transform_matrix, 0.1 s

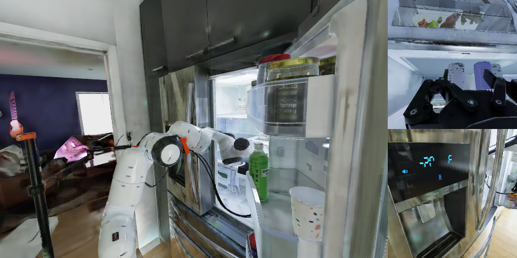R 801 -74 265, 79 16 -60, -18 98 2, 76. Camera -75 -583 661, 59 79 -15, 80 -60 -4
matrix: -0.590 -0.183 0.786 0.801 -0.095 0.983 0.157 -0.074 -0.802 0.018 -0.597 0.265; gripper: 0.076

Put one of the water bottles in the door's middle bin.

matrix: -0.454 -0.279 0.846 0.841 -0.128 0.960 0.248 -0.074 -0.882 0.004 -0.472 0.298
